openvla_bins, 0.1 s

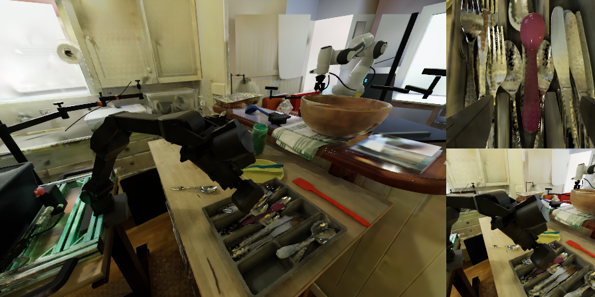R 62 120 434, 59 61 53, 43 33 -84, 55. Camera 430, -4 -89 -45

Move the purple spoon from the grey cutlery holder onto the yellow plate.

129 129 129 128 128 128 160
